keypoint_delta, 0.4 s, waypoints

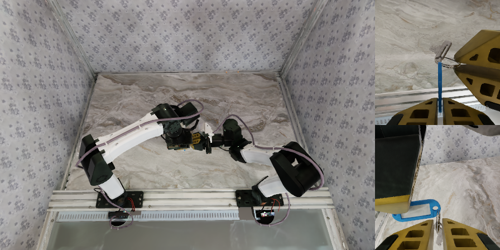R 3 790 381, -99 16 3, 5 9 100, 6. L -24 772 347, 20 98 -1, 98 -20 7, 2. Camera 947, -1 86 51, 100 1 0

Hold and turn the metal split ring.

R505484512500468481495465470 L454483501579458492593469496
